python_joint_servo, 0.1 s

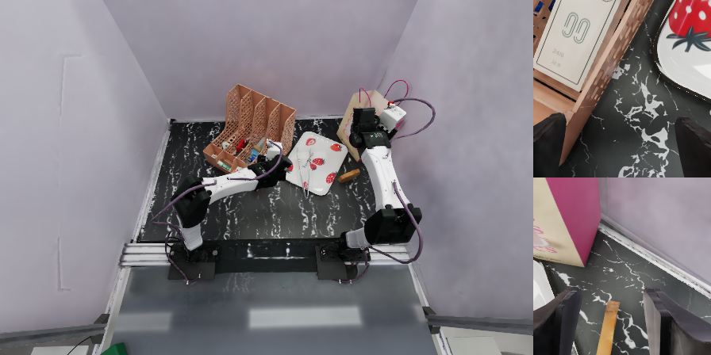R joints 2 81 82 -43 51 33, 351 -408 305, 50 -77 -40, -83 -55 3, 37. L joints -54 105 77 -22 -38 -34, 329 -9 129, 80 -6 -59, -9 -100 -2, 68. Camera -196 10 951, 51 0 -86, 0 -100 -1
right.servo_j([0.033, 1.410, 1.438, -0.757, 0.888, 0.572])
right.gripper.move(0.037)
left.servo_j([-0.942, 1.824, 1.337, -0.379, -0.655, -0.592])
left.gripper.move(0.068)

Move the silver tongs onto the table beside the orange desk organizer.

right.servo_j([-0.052, 1.537, 1.660, -0.880, 0.990, 0.621])
right.gripper.move(0.036)
left.servo_j([-1.008, 1.980, 1.545, -0.523, -0.740, -0.703])
